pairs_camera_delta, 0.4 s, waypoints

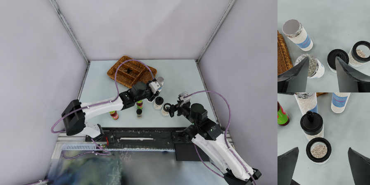R 227 79 726, -45 -51 74, 87 -44 23, 85. L 114 -7 735, 80 -28 52, 49 81 -33, 45. Camera 848, -2 -50 -87

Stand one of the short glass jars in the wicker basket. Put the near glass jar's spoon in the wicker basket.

R: position x=-8 y=+17 z=+19 rotation rx=+0.4 ry=-1.2 rz=-1.1 | L: position x=+21 y=+34 z=+14 rotation rx=-3.0 ry=+8.1 rz=-5.6 grip=+1
